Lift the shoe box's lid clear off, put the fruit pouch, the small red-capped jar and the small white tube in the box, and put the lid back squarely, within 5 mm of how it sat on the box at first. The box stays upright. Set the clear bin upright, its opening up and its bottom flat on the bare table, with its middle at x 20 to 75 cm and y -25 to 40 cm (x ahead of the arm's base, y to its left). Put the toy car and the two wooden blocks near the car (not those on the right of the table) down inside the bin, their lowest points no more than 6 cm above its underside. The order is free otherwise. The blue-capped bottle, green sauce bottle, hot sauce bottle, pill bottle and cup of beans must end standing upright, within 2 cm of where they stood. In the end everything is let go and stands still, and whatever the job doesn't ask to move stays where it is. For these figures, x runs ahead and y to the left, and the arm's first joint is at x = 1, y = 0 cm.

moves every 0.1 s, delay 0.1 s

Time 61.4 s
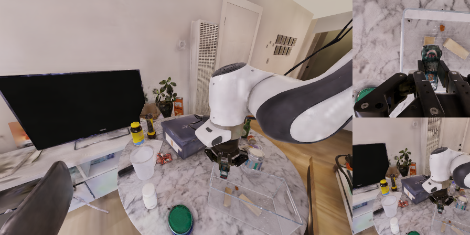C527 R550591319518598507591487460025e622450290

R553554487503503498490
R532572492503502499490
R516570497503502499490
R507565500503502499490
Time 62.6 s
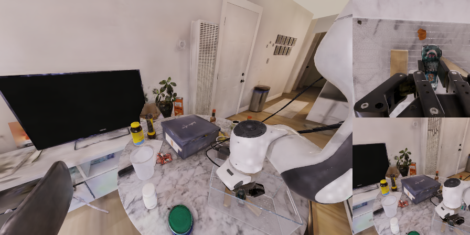C527 R563625315520598507590485459025e604461293

R500497503503502500490
R500497503503502500490
R501497502
R501498501
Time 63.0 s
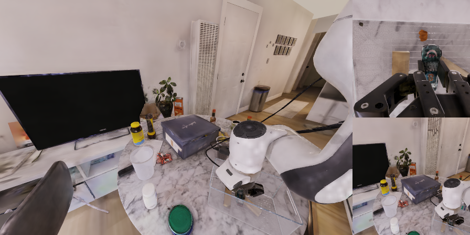C527 R563625315520598509590486458025e604461293

R501498500
R501498500
R502498500
R502499500
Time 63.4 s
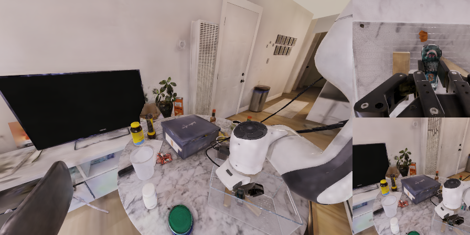C527 R563624316520598510589486457025e604461292

R502499500
R501499499
R501499499
R501499499e503499505
R501499499e503499505
R501499499
R501498500
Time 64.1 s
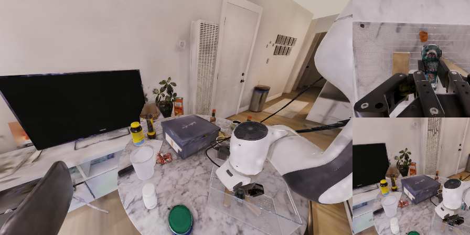C527 R563624315519598510590487457025e604461292

R502498500
R502498500
R502499500
R502499499
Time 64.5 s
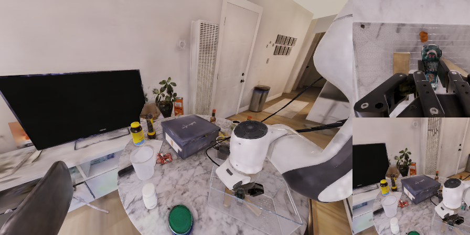C527 R563624316519598510589487457025e605461293

hold
hold
hold
hold
